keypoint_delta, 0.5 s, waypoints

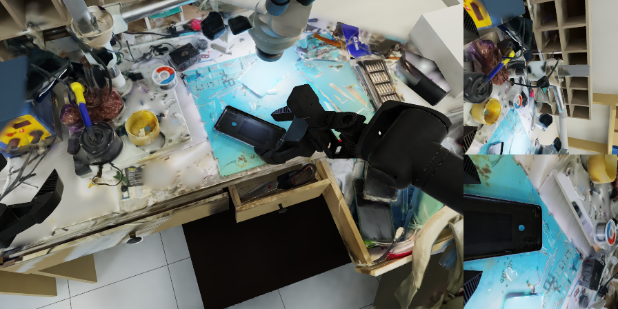R 69 691 369, -69 63 34, 44 0 90, 92. L -321 504 221, 27 27 92, 96 0 -28, 94. Camera 703, 0 91 42, 100 0 0

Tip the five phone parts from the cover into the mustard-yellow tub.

R502487499498500495501500503
